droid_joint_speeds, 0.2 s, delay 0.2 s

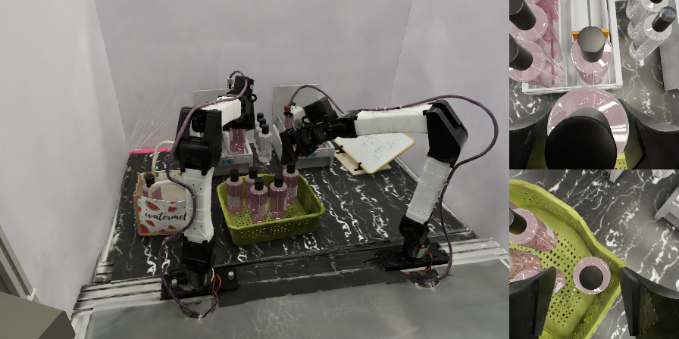R joints 44 86 67 -16 4 4, 315 -10 191, 64 52 -57, 63 -78 0, 70. L joints -25 101 89 -23 -20 -12, 471 142 232, 85 -2 -52, -2 -100 0, 52. Camera -653 264 776, 83 -14 -54, -16 -99 0

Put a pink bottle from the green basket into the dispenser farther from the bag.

[-0.01, 0.19, -0.31, 0.43, -0.01, 0.00, 0.22, 0.00, 0.00, 0.00, 0.00, 0.00, 0.00, 0.88]
